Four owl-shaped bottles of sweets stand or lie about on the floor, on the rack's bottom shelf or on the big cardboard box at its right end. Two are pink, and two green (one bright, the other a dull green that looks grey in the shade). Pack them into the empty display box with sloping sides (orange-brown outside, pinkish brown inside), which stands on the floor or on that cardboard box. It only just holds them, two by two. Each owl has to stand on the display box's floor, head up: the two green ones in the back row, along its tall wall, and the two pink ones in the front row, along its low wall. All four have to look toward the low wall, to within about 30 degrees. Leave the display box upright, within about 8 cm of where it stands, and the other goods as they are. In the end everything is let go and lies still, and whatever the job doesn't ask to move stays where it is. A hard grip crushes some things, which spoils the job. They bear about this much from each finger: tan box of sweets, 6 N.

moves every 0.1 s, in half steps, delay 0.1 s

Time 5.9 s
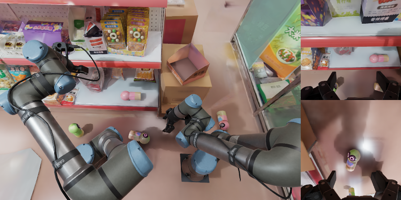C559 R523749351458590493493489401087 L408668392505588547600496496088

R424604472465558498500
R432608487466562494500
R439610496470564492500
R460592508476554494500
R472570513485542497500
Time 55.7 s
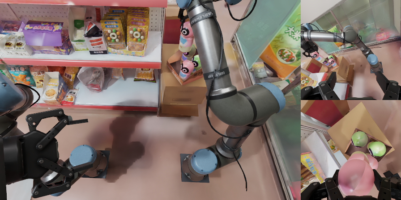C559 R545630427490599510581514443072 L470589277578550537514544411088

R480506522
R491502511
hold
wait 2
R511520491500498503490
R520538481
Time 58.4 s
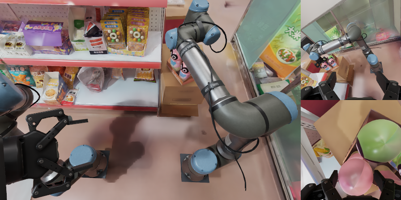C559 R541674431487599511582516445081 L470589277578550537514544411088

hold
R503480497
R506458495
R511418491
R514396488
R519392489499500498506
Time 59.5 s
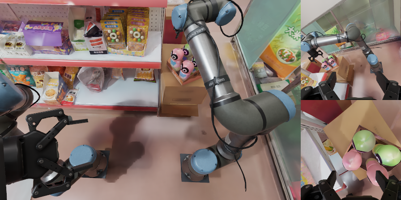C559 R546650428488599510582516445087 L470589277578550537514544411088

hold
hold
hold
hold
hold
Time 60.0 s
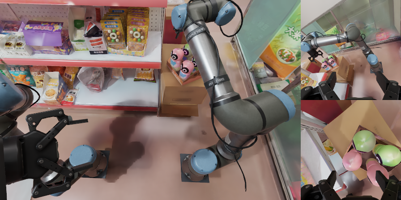C559 R546650429488599510582515445087 L470589277578550537514544411088

hold
hold
hold
hold
hold
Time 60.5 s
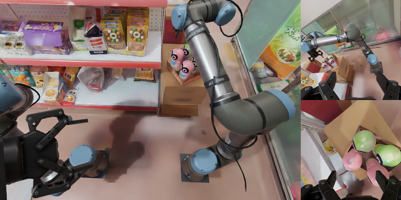C559 R546650429488599510582515445087 L470589277578550537514544411088

hold
hold
hold
hold
hold
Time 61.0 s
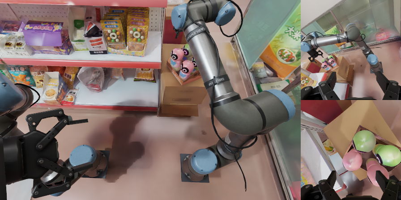C559 R546650429488599510582515445087 L470589277578550537514544411088

done
